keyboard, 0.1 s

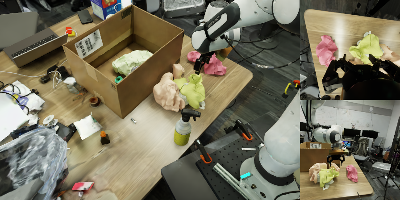R 258 805 783, 1 100 1, -61 1 -79, 84. Camera 952, 0 81 59, 100 0 0

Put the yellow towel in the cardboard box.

> f15 x1
